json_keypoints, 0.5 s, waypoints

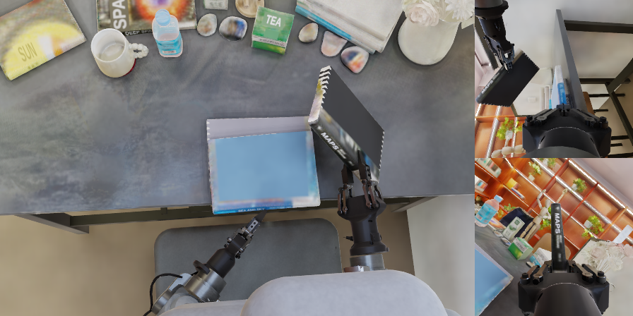R 339 -209 189, 100 4 -2, 4 -75 66, 28. L 259 -32 37, 71 -69 -17, -13 11 -98, 0. Camera 117 36 1325, 20 -1 -98, -7 -100 0
{"right": {"points": [219.1, -213.3, 191.1, 338.0, -190.5, 173.0, 340.0, -226.7, 204.9]}, "left": {"points": [174.2, 50.0, 57.6, 257.6, -31.3, 26.9, 260.2, -33.6, 46.6]}}

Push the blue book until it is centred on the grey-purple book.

{"right": {"points": [219.8, -212.6, 192.8, 339.6, -204.8, 183.2, 339.9, -211.0, 202.2]}, "left": {"points": [216.1, 52.2, 56.8, 300.4, -28.1, 26.1, 303.0, -30.5, 45.8]}}
